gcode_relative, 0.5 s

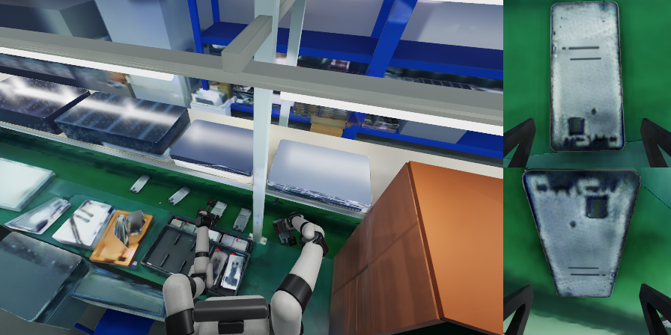R 496 -255 54, 30 6 -95, -24 97 -2, 89. L 593 174 44, 48 -25 -84, -46 -89 -1, 89. Camera -104 -43 1264, 67 -3 -74, -4 -100 0

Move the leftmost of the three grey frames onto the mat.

T1 G91 G1 X5.4 Y0.0 Z-3.0 A0.5 B0.2 C0.6 S89.1
T2 G91 G1 X2.4 Y-1.6 Z-1.9 A-0.1 B0.3 C0.8 S88.9
